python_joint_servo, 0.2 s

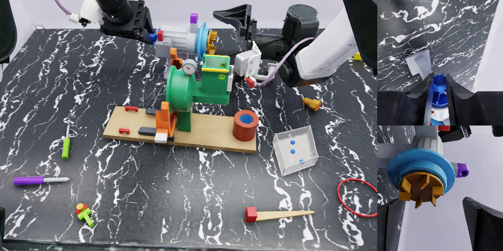R joints 13 139 79 63 -69 -87, 516 -32 122, 12 99 1, -1 -1 100, 90. L joints -14 128 111 -44 -3 -95, 528 143 108, 50 -8 -86, 86 -12 50, 18. Camera -104 -8 483, 67 5 -74, 6 -100 -2
right.servo_j([0.235, 2.426, 1.386, 1.098, -1.209, -1.515])
right.gripper.move(0.090)
left.servo_j([-0.253, 2.226, 1.933, -0.772, -0.055, -1.664])
left.gripper.move(0.018)

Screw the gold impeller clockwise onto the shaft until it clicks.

right.servo_j([0.243, 2.463, 1.389, 1.116, -1.183, -1.527])
right.gripper.move(0.091)
left.servo_j([-0.256, 2.221, 1.927, -0.772, -0.054, -1.663])
left.gripper.move(0.000)
